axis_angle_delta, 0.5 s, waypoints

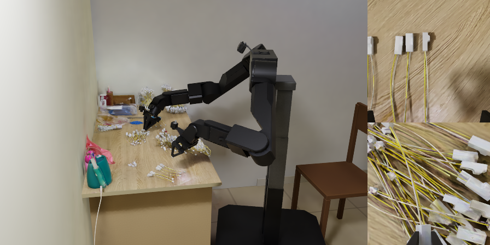R 622 -135 47, 39 45 -80, 75 -66 -1, 9. L 364 277 102, 52 -24 -82, -43 -90 -1, 79. Camera 123 1777 798, 13 -93 -34, -99 -14 0

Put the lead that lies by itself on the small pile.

right position: 0.2 -0.5 -1.2; rotation: -0.86 -0.28 0.41 0.6; gripper: 0.0
left position: 0.0 0.0 0.0; gripper: 8.0
